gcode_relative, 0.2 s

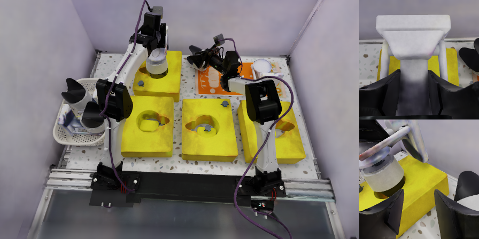R 577 -19 174, 61 78 11, 78 -56 -28, 48. L 613 164 223, 87 2 -50, 0 -100 -3, 40. Camera -165 18 893, 47 3 -88, 4 -100 -1

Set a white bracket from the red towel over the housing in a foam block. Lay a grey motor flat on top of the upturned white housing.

T1 G91 G1 X0.0 Y0.0 Z0.0 A0.0 B0.0 C0.0 S48.4
T2 G91 G1 X-0.2 Y1.1 Z-0.5 A0.0 B0.0 C0.0 S0.0
